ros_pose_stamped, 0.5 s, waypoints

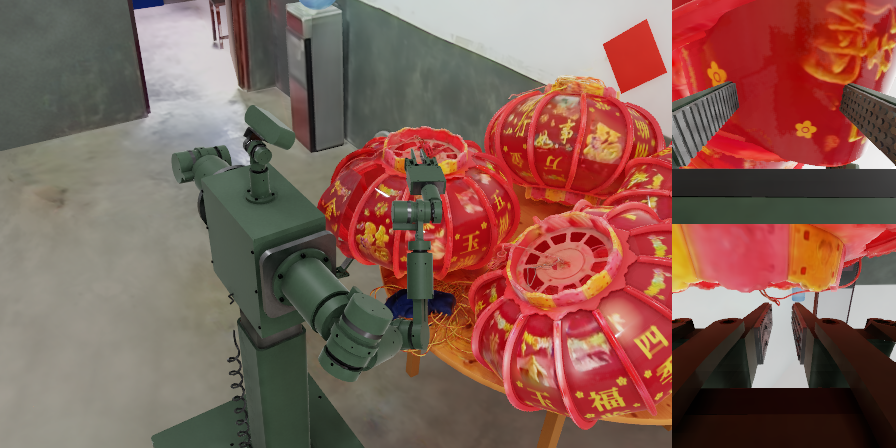R 600 119 444, 50 87 -7, -87 50 -1, 19. L 424 220 118, 67 -5 74, -73 9 68, 85. Base. Head 0 34. Camera -432 -1133 1298, 43 71 -56, 86 -52 0
right_pose: {position: {x: 0.6005, y: 0.1188, z: 0.4443}, orientation: {x: -0.369, y: 0.631, z: 0.340, w: 0.592}}
right_gripper: {position: 0.0187}
left_pose: {position: {x: 0.4241, y: 0.2200, z: 0.1181}, orientation: {x: 0.263, y: 0.250, z: 0.621, w: 0.695}}
left_gripper: {position: 0.0852}
base: {forward: 0.0000, left: 0.0000, turn_left: 0.000}
head: {pan: 0.000, tilt: 0.588}

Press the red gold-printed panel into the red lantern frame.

right_pose: {position: {x: 0.6033, y: 0.1223, z: 0.4412}, orientation: {x: -0.369, y: 0.631, z: 0.339, w: 0.592}}
right_gripper: {position: 0.0200}
left_pose: {position: {x: 0.4240, y: 0.2201, z: 0.1181}, orientation: {x: 0.263, y: 0.250, z: 0.621, w: 0.695}}
left_gripper: {position: 0.0848}
base: {forward: -0.0001, left: 0.0000, turn_left: 0.000}
